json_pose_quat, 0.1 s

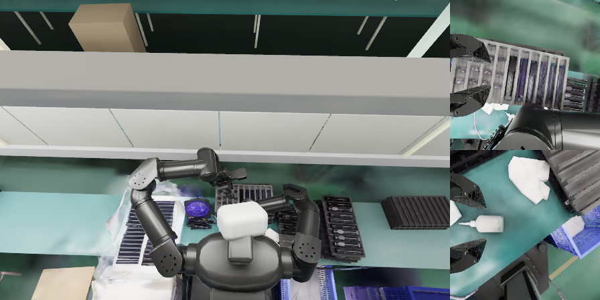R 153 -93 40, -15 -21 -97, -83 56 0, 54. L 357 18 298, 4 -34 -94, -99 -14 0, 38. Camera -89 41 1417, 54 2 -84, 3 -100 0
{"right": {"position": [0.153, -0.093, 0.040], "rotation": [0.116, 0.465, -0.875, 0.060], "gripper": 0.054}, "left": {"position": [0.357, 0.018, 0.298], "rotation": [0.116, 0.744, -0.645, 0.130], "gripper": 0.038}}

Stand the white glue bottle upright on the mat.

{"right": {"position": [0.154, -0.092, 0.037], "rotation": [0.116, 0.466, -0.875, 0.060]}, "left": {"rotation": [0.116, 0.744, -0.646, 0.131], "gripper": 0.039}}
